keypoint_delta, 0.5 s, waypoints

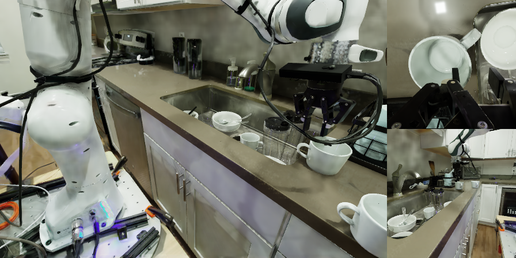R 328 254 439, 6 99 -12, -51 13 85, 42. Camera 349, 0 50 87, 100 0 0

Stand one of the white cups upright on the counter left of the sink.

R500534492498501504502499496
